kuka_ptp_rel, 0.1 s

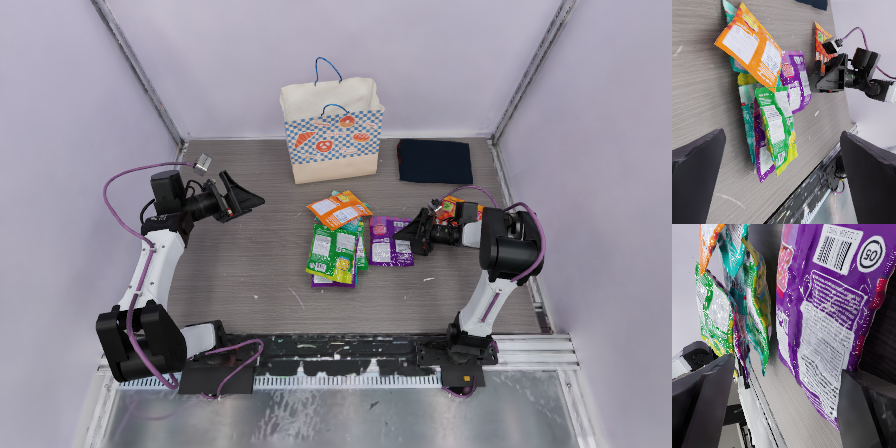R joints -9 109 40 8 -66 24, 309 -190 44, 34 87 -35, 0 -38 -93, 69. L joints 9 70 52 -17 53 -27, 317 210 240, 61 -72 -34, -23 -57 79, 86. Camera -165 -12 972, 50 1 -87, 0 -100 -2

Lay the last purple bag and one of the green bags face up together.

R: PTP_REL {A1 0.83, A2 0.09, A3 -0.54, A4 2.26, A5 0.63, A6 2.17}
R: GRIP(69.7)
L: PTP_REL {A1 -0.65, A2 -0.07, A3 -1.43, A4 -0.76, A5 1.65, A6 0.39}
L: GRIP(86.6)
